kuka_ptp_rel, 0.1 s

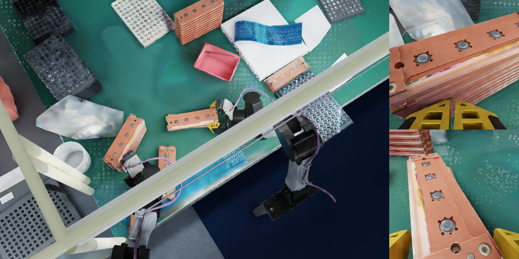R joints -6 111 38 41 -51 -22, 405 -222 48, 61 71 -33, 74 -67 -6, 70. L joints -38 101 48 21 -39 -21, 406 123 102, 90 9 -42, 9 -100 -1, 0. Camera 58 72 1349, 25 -16 -96, -53 -85 0

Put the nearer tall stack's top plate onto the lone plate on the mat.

R: PTP_REL {A1 -0.02, A2 0.03, A3 0.04, A4 0.02, A5 -0.05, A6 0.12}
R: GRIP(41.7)
